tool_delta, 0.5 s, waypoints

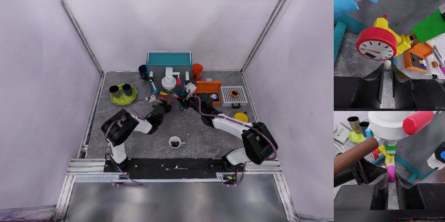R 64 761 525, -69 17 70, 71 -5 70, 13. L -4 852 552, 22 19 96, 76 -65 -4, 13. Camera 951, -1 87 50, 100 1 0

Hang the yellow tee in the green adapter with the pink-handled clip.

R500500500500500500487 L513512498500501499487
